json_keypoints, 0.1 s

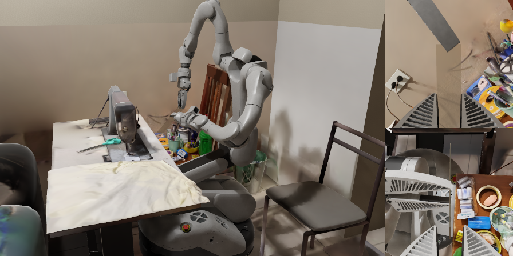R 232 -339 362, 18 24 -96, 13 -97 -21, 34. L 292 -306 308, 12 -97 -21, -66 8 -74, 32. Camera 875 1622 974, -32 -88 -34, -94 34 0
{"right": {"points": [210.7, -367.6, 477.1, 228.5, -313.1, 368.2, 235.7, -365.6, 356.7]}, "left": {"points": [278.0, -189.7, 332.6, 274.8, -304.2, 288.7, 309.1, -308.3, 327.2]}}

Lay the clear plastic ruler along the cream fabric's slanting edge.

{"right": {"points": [192.3, -380.1, 495.3, 211.7, -324.5, 387.1, 218.8, -378.7, 375.0]}, "left": {"points": [268.3, -190.4, 344.2, 265.2, -302.6, 295.8, 295.1, -308.9, 330.8]}}
